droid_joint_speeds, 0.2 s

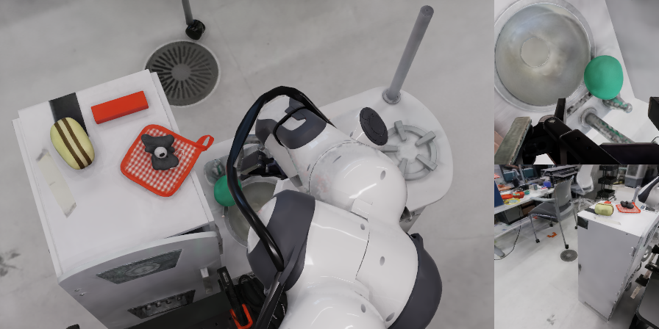R joints -48 69 17 -89 27 144 -40, 556 -257 -262, 20 48 -85, 36 77 53, 81. Camera 96 -65 1054, 35 -13 -93, -34 -94 0

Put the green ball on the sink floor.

[-0.06, -0.02, 0.09, -0.14, 0.14, 0.17, 0.09, 0.07]
